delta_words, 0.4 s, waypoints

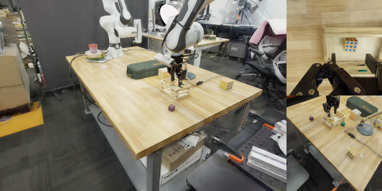R 185 378 832, 11 99 8, -48 -1 88, 62. Camera 460, -1 49 87, 100 1 0

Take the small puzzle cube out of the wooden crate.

R left 8 down 48 away 12 tipnear 1 cw 5 tipright 1 open 1
